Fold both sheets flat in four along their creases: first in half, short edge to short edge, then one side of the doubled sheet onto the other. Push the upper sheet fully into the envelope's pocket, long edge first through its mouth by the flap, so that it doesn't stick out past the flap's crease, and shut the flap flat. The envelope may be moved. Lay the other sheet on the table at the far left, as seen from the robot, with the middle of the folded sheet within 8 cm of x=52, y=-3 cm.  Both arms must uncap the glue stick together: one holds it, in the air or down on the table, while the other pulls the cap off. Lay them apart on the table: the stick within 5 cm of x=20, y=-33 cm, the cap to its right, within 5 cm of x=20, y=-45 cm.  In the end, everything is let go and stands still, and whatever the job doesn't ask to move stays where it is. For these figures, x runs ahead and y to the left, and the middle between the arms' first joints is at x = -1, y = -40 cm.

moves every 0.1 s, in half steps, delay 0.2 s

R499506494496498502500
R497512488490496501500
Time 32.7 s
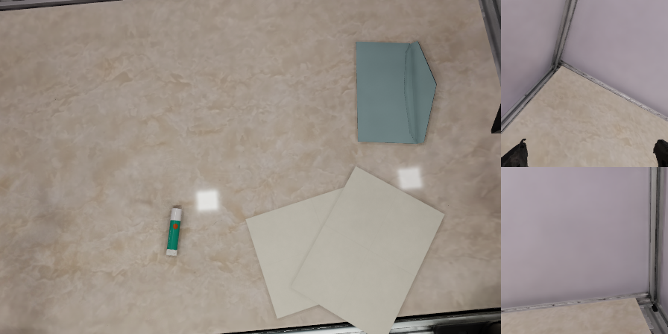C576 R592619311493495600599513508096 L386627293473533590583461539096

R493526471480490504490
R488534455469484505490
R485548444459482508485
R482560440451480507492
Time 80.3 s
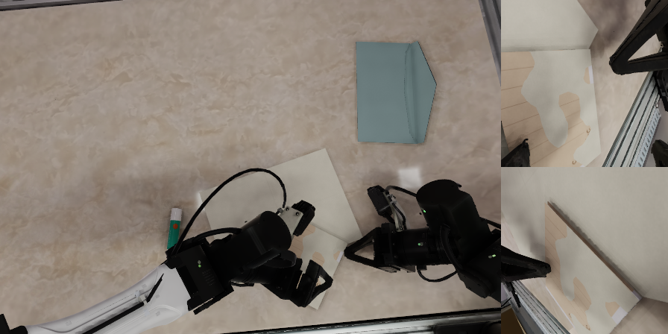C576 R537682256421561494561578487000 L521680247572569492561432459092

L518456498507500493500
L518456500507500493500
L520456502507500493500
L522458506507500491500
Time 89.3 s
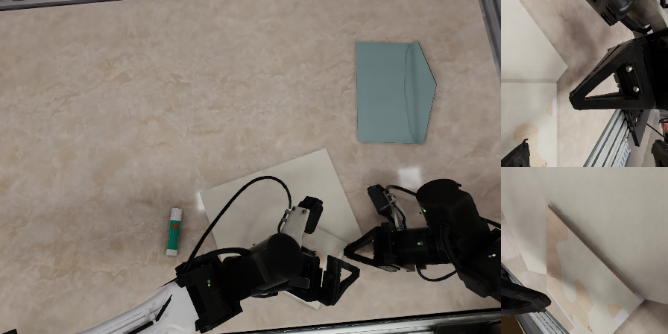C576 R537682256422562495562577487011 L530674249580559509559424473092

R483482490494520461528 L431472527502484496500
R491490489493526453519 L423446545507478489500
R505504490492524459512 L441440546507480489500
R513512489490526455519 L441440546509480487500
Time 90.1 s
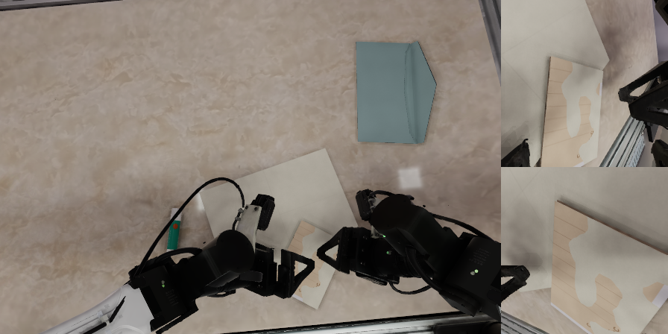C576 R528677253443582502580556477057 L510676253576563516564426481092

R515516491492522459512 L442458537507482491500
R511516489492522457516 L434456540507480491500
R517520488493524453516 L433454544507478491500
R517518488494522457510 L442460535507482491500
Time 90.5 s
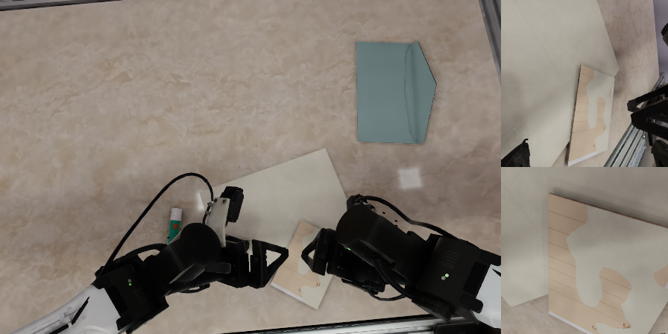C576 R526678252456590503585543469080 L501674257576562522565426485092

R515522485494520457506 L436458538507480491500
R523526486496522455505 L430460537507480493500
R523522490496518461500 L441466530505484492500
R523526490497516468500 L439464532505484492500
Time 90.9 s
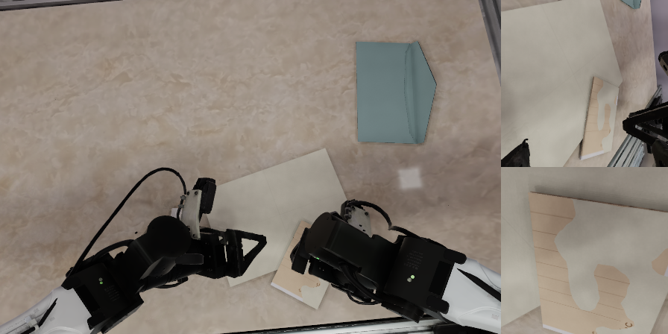C576 R524680251472596503588527461095 L491672261574561529565425490092

R531526493499512474500 L443468525505488494500
R529526495500510476500 L440476520502488496500
R525520494500506480500 L454480516504490498500
R522516496502504484500 L463482510504494498500
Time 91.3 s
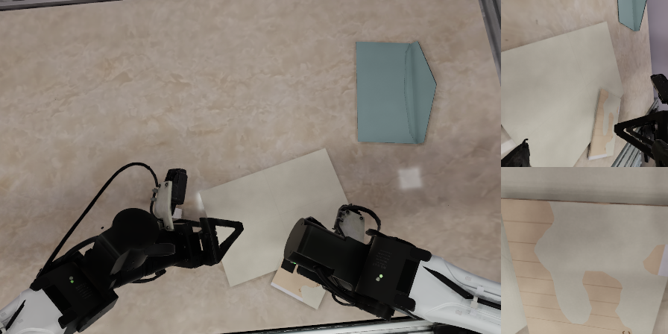C576 R524683250481598503588518456095 L482669266573559535564424494092

R520514496501504488500 L467484507504496500500
R520514496501502490500 L463486508502494500500
R520516496501502490500 L465484511502494500500
R520518496501502490500 L471484509
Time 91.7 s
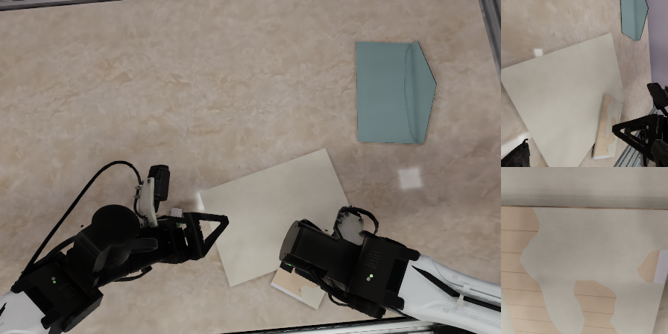C576 R524685250484599503588516454095 L478668267572559538564423497092

R520516496501502490500 L478488504
R522520496501502490500 L478490502502498500500
R523522494501500490500 L478490502504496498500
R523524494501500490500 L476488504
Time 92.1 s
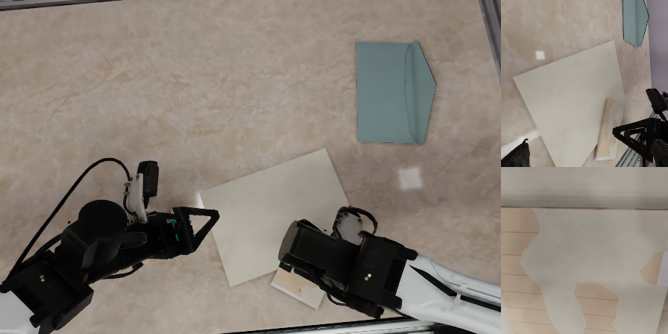C576 R524685250483599503587516454095 L475667268571559539564423498092

R527526495501500488500 L480486504
R529526493499500488500 L487482507
R529524493499500488500 L491482505
R531522493499500488500 L494484503
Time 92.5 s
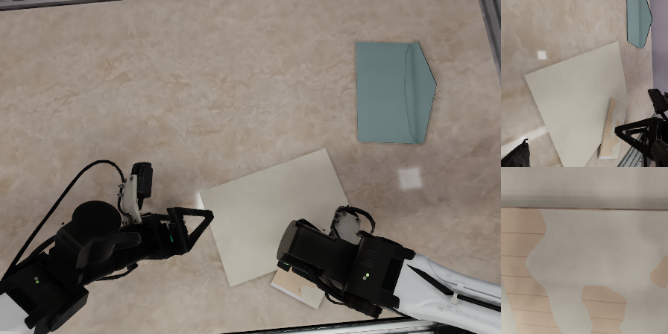C576 R523686250483598504587517454095 L473668268570559540564423499092

R531520493499500488500 L494484503
R531520491499500488500 L494484503
R531518491499502488500 L494486503
R529516493499502488500 L496492502
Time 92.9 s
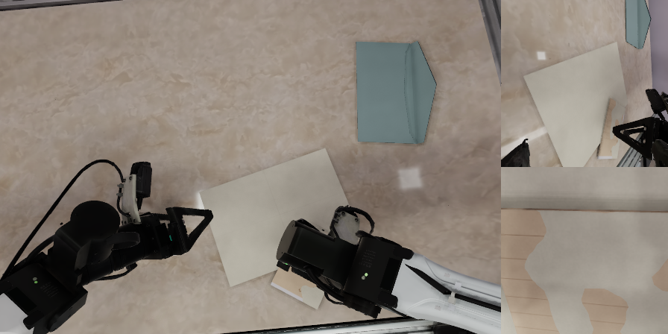C576 R523687250483598504587517454095 L473667268571558540564423498092

R518510496501500490500
R512504497501500494500
R510502497
R508500497
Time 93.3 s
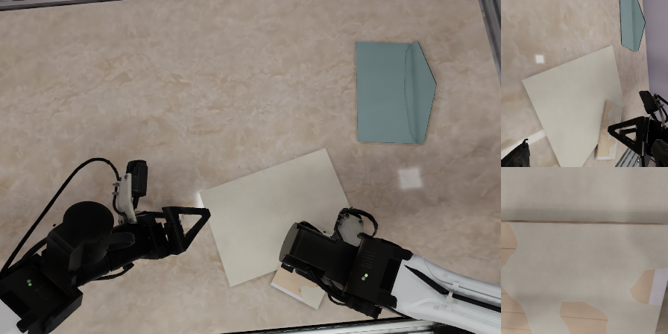C576 R525689250486599504588514454095 L472665269571557542564423497092

R504500498
hold
hold
hold
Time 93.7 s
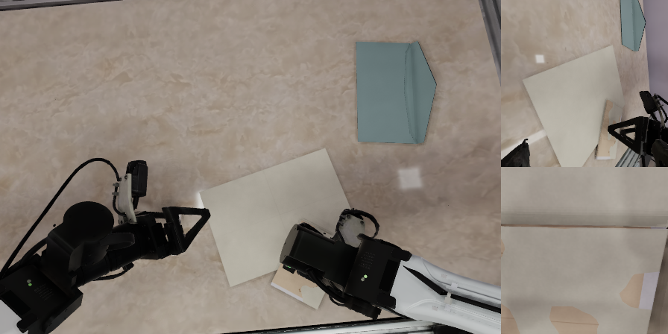C576 R526689250488599504588513454095 L472665269571557542564423497092

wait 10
R487498505
R477500508
R469500511
R462500514
R466500515498500498500
R468500515498500496500
R473500513497500494500
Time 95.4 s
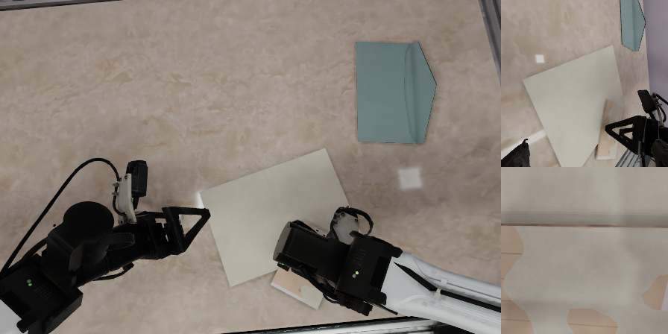C576 R523689251488599504588513454095 L472665269571557542564423497092

R477502512495500491500
R481504510493500489500
R483504510493500487500
R485508509493500487500
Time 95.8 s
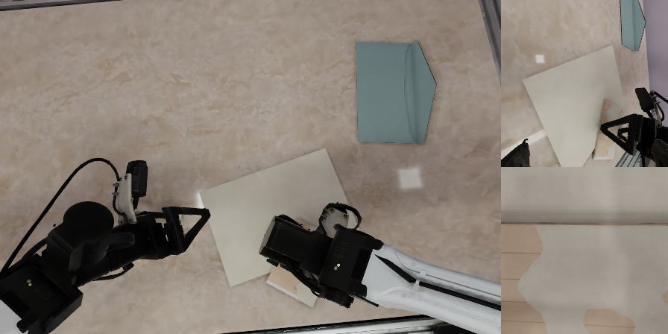C576 R519690252491600503588509454095 L472666269571557542564423497092

R487508507491500485500
R491508505491500487500
R491508505491500487500
R496506502493500491500
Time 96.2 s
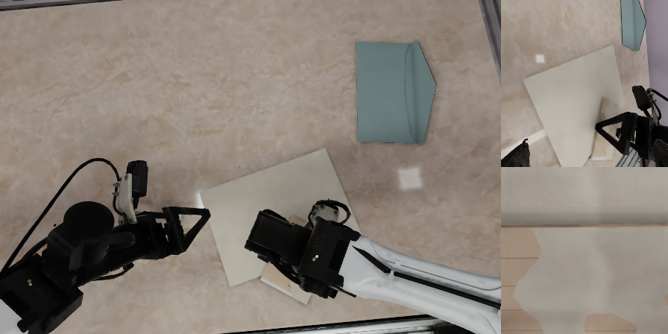C576 R517691253497600500589503454095 L472666269571557541564423497092

R498508502495500493500
R500508502494500495495
R500508500496500496495
R500508500496500496492
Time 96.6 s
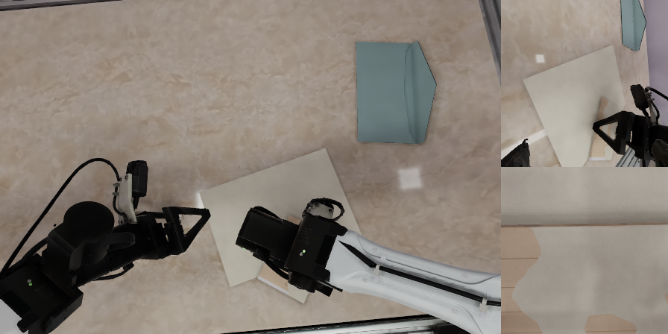C576 R516691254499600499589500454094 L472666269571557541564423497092

R502508500496500496492
R502508500496500498495
R502508500496500498495
R502508500496500500506
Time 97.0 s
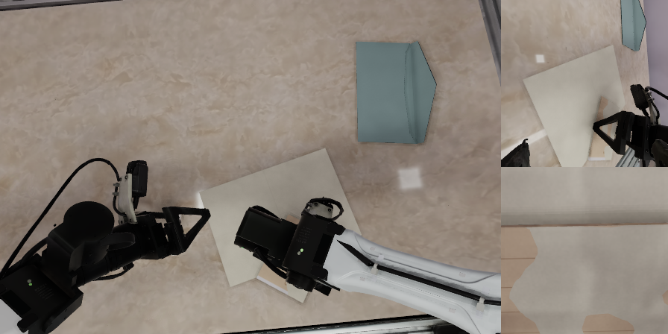C576 R516690254500600499589499454092 L472666269571557541564423497092

R502508500
R502508500
R502508502
R502508502
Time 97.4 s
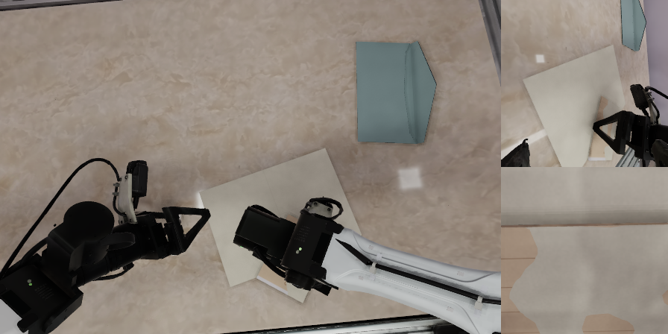C576 R516690254501600498589498454092 L472666269571557541564423497092

R502508502
R502508502
R502508500
R502500500
R502492500
R504470502
R506448505
R518426520
R527412533502496502500
R545418551504492504500
R556422562505486507500
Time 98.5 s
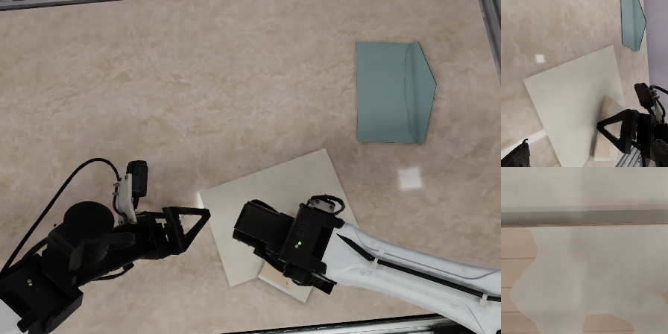C576 R518687255504600495588494453092 L472666269571557541564423497092

R552432559505484509500
R554450562505478509500
R556464560505474507500
R562472564505472507500
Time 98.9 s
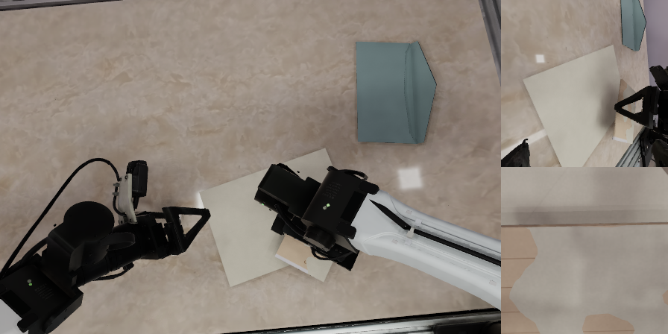C576 R526680265503600495589495455092 L472666269571557541564423497092

R548474543505476507500
R548474543505476507500
R550474545507474507500
R559474558507472507500
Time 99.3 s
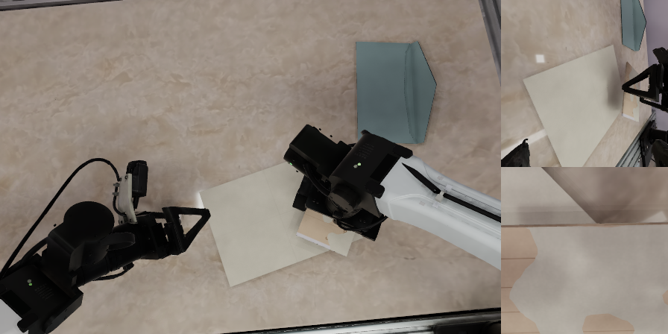C576 R534680275503600494592495462092 L472666269571557541564423497092

R548474547507478507500
R547474549507478507500
R545474549508474505500
R554474560508472505500
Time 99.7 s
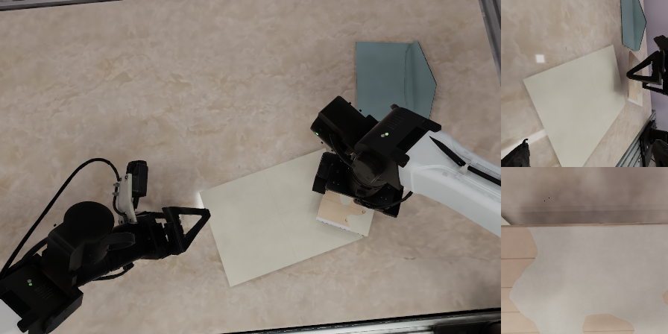C576 R542680283502600494595496468092 L472666269571557541564423497092

R543474550508478505500
R543476556510478505500
R540478560510474505500
R549482571508472503500
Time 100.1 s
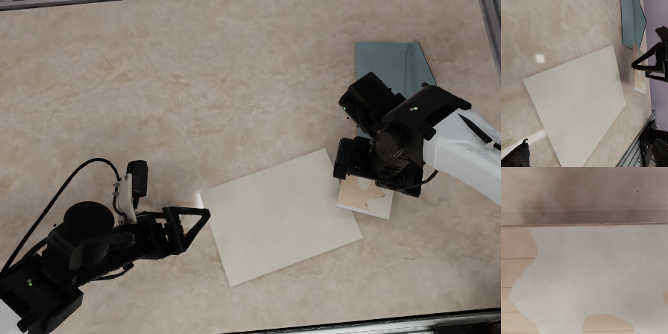C576 R550680290501600493597497476092 L472666269571557541564423497092

R539484558508478503500
R543488556506478501500
R543486554506474501500
R551484569508472501500
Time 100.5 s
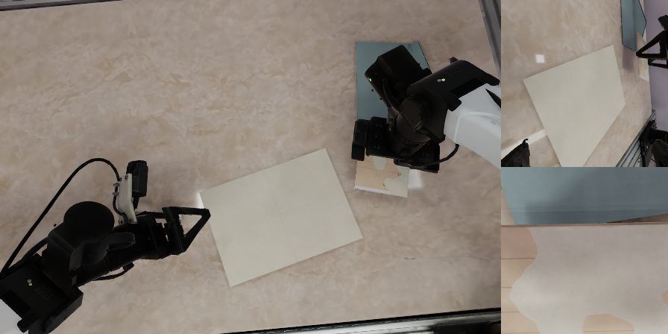C576 R558679299500600494599499485092 L472666269571557541564423497092

R543486558508480501500
R547486557506478501500
R545486557506476501500
R551484571506472501500
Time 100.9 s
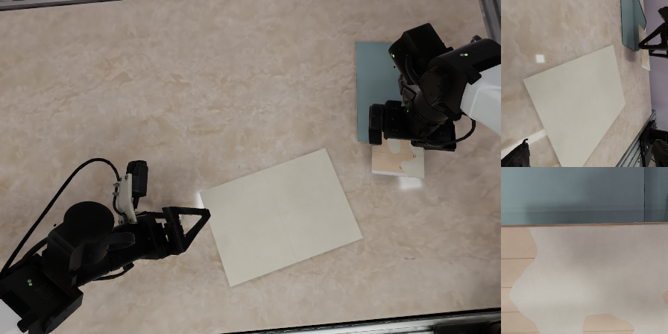C576 R565680307500600494600500490092 L472666269571557541564423497092

R543486556508478501500
R547486555506478499500
R547484553506476499500
R552482567506474499500
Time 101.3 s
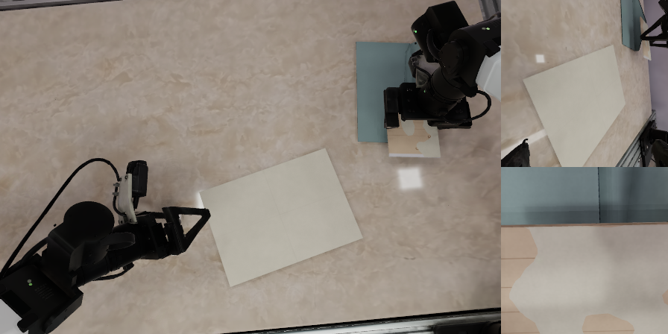C576 R572680315499600494600501498092 L472666269571557541564423497092

R545484555506480499500
R546486547504480498500
R538484538504480498500
R534482542506480499500
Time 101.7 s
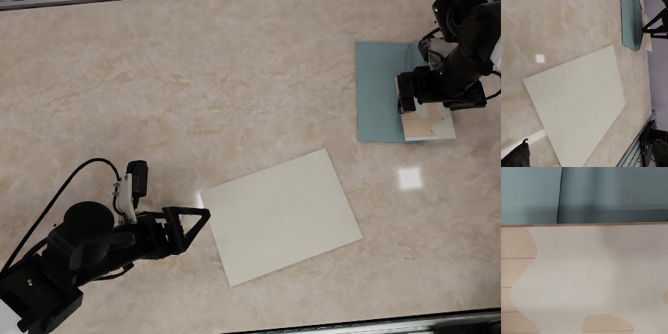C576 R579681324499600495600501506092 L472666269571557541564423497092

R530482539506482499500
R529482531504486498500
R524482524504488498500
R518484520504490498500
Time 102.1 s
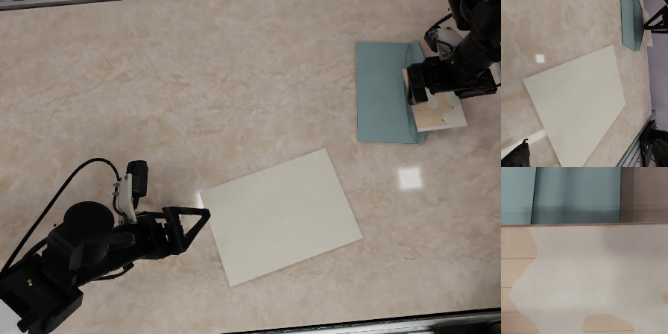C576 R584681329499600495599502513092 L472666269571557541564423497092

R516482518506490499500
R516482520506492499500
R516482522506492499500
R516482524506492499500
